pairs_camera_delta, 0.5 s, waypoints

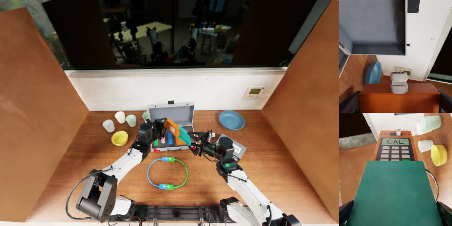R 104 137 694, -81 -35 46, -2 82 58, 71. L -25 63 793, 54 -47 70, 3 -82 -57, 64. Camera 878, -2 -68 -74

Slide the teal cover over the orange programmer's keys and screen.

R: position x=-4 y=-3 z=+4 rotation rx=-0.1 ry=+0.1 rz=+0.0 grip=-41 | L: position x=+4 y=+3 z=-4 rotation rx=+0.0 ry=+0.1 rz=-0.2 grip=-42
